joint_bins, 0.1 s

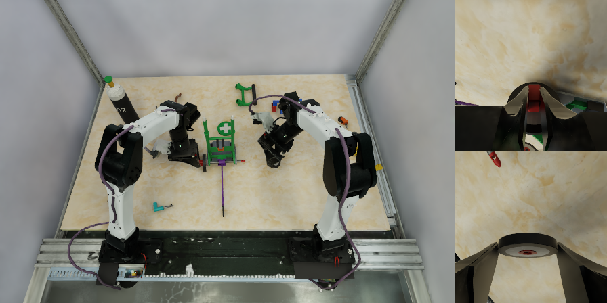R joints 14 105 77 -56 -28 -41, 314 -170 74, -2 50 -87, 82 -49 -30, 70. L joints -25 119 89 -72 7 -118, 305 109 39, -24 -2 -97, 97 6 -24, 14. Camera -158 -46 946, 49 4 -87, 1 -100 -4

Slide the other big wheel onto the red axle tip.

123 128 125 129 116 116 164 128 128 128 128 128 128 0
